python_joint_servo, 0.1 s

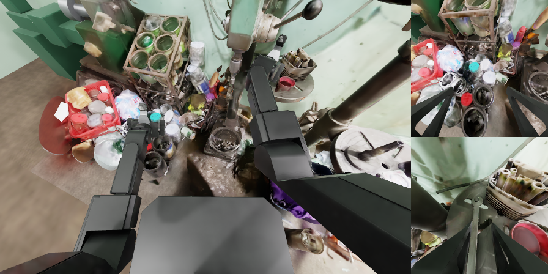R joints -40 -5 6 -62 11 -41 49, 762 -243 566, 70 -48 -54, -57 -82 0, 36. L joints 5 -9 1 86 0 1 -35, 599 282 413, 82 11 -56, 4 -99 -15, 99. Torso joints 240. Base. Camera 220 25 935, 50 0 -87, 1 -100 0
right.servo_j([-0.707, -0.095, 0.099, -1.076, 0.197, -0.719, 0.853])
right.gripper.move(0.036)
left.servo_j([0.083, -0.154, 0.011, 1.498, 0.006, 0.015, -0.612])
left.gripper.move(0.099)
torso.move(0.240)
base.move(0.000, 0.000, 0.000)

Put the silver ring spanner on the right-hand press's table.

right.servo_j([-0.710, -0.100, 0.111, -1.063, 0.174, -0.743, 0.849])
